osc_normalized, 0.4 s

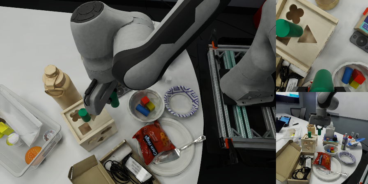R 504 161 240, -7 15 -99, -32 -94 -12, 29. Camera 410 420 777, 2 -45 -89, -100 -5 1

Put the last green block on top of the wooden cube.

[0.138, 0.105, 0.094, -0.036, -0.010, 0.128, 0.41]
